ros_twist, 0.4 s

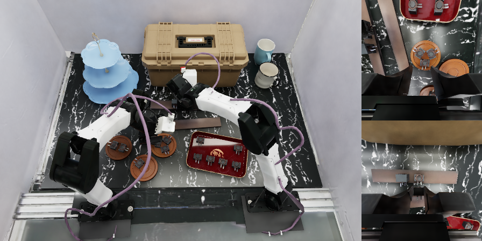R 414 -9 66, 64 -5 -77, -5 -100 3, 31. L 261 121 71, -4 -60 -80, -98 16 -7, 54. Camera -164 50 946, 49 -3 -87, -5 -100 0

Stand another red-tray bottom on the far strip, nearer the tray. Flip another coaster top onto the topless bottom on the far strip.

right_twist: {linear: {x: -0.001, y: -0.001, z: -0.025}, angular: {x: 0.00, y: 0.01, z: 0.01}}
right_gripper: {position: 0.020}
left_twist: {linear: {x: 0.000, y: 0.000, z: -0.014}, angular: {x: -0.01, y: 0.01, z: 0.01}}
left_gripper: {position: 0.054}
